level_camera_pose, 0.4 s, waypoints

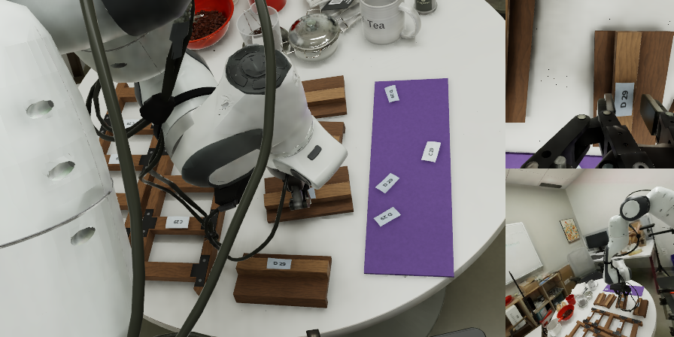R -111 802 544, -1 98 17, -2 -17 98, 33. Camera 853, -19 79 59, 97 23 0
R472701386499598517498483598033

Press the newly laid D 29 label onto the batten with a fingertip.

R473699390500598518498482598033
